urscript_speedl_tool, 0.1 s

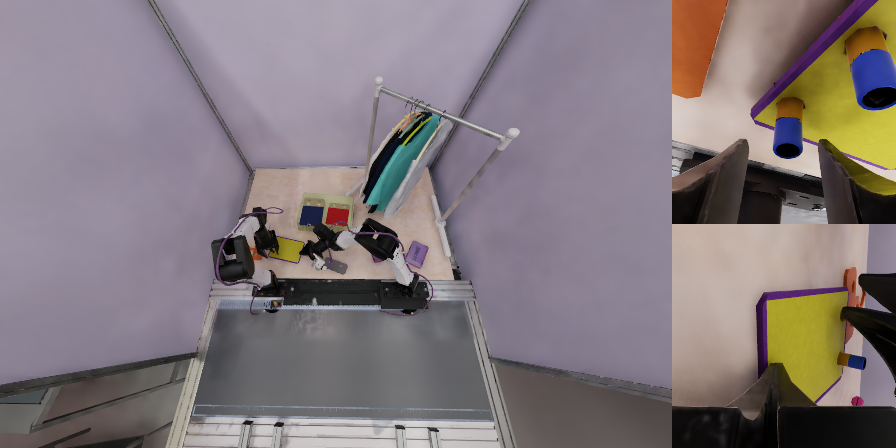R -201 943 338, -81 44 -40, -52 -85 12, 0. L -350 922 333, -4 99 -10, 92 8 39, 50. Camera 962, -3 88 47, 100 3 0

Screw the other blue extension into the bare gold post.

speedl(in_tool([0.000, 0.000, 0.000, 0.00, 0.00, 0.00]), a=5) # right
rq_move(255) # right
speedl(in_tool([0.004, -0.012, 0.001, -0.03, 0.02, -1.98]), a=5) # left
rq_move(116) # left
